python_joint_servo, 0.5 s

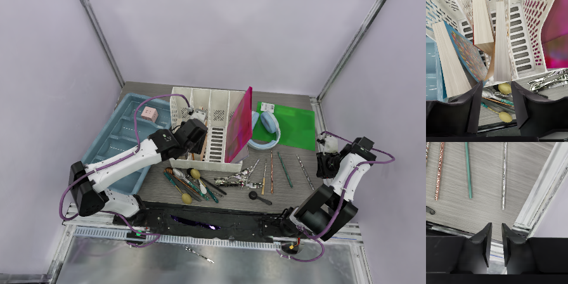R joints -40 73 60 -64 -20 -55, 199 -429 144, 39 13 -91, 30 -95 -1, 17. L joints -51 76 70 -44 -29 -25, 261 94 221, 72 -13 -68, -23 -97 -6, 46. Camera -185 -2 978, 51 2 -86, 7 -100 2
right.servo_j([-0.701, 1.274, 1.050, -1.115, -0.358, -0.953])
right.gripper.move(0.017)
left.servo_j([-0.888, 1.332, 1.221, -0.771, -0.506, -0.442])
left.gripper.move(0.046)

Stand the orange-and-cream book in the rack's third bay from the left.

right.gripper.move(0.018)
left.servo_j([-0.901, 1.336, 1.248, -0.725, -0.531, -0.471])
